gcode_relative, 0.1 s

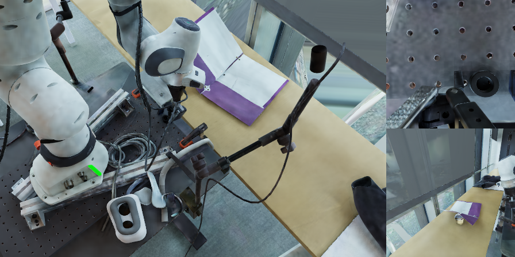R 285 -5 133, -31 0 -95, -2 100 0, 46. Camera 15 -503 990, 32 41 -86, 79 -62 0

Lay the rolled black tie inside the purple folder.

G91 G1 X-0.8 Y-0.2 Z-0.6 A0.0 B0.0 C0.0 S41.5
